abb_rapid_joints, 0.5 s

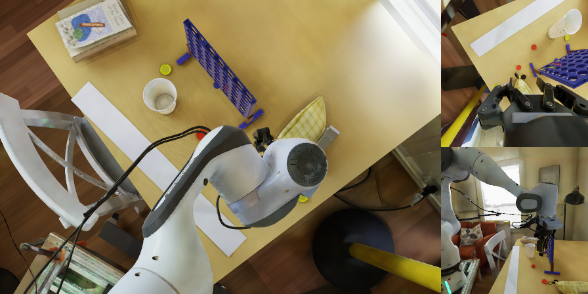R joints -3 4 -12 -127 13 129 24, 525 -104 228, 3 17 -99, 73 67 14, 66. Camera 400 -70 1266, 10 6 -99, 49 -87 0
MoveAbsJ [-2.9,3.7,-12.0,-126.7,13.1,129.1,24.5], vmax, fine, tool0;
g_MoveTo 66.1;

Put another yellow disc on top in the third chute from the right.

MoveAbsJ [-11.1,19.7,-14.8,-112.0,23.3,112.8,17.1], vmax, fine, tool0;
g_MoveTo 65.7;
